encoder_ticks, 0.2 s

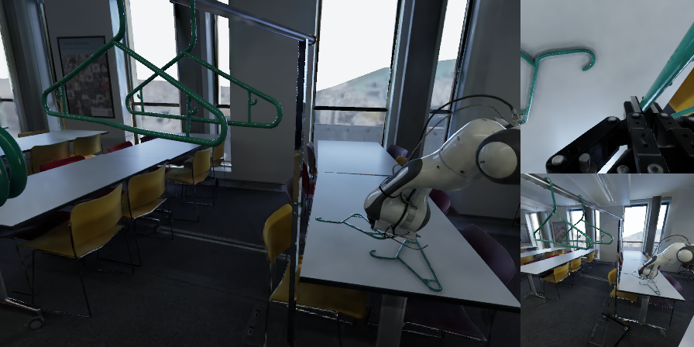R joints -5 32 -11 -112 40 182 -3, 700 -267 170, 56 -26 -79, 68 69 25, 9. Camera 56 728 710, 79 -55 -28, -57 -82 1
1992,2410,1921,769,2499,4122,2010,9

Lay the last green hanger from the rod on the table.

2024,2507,1900,824,2497,4206,2033,0
